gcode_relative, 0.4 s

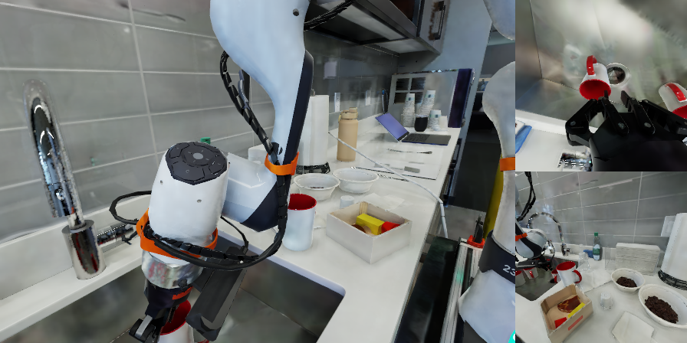R 450 332 -31, 37 9 -92, -41 91 -8, 35. Camera 92 452 354, 65 -70 -31, -74 -67 -4

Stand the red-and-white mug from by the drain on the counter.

G91 G1 X14.4 Y-0.2 Z-24.0 A0.0 B0.0 C0.0 S36.1
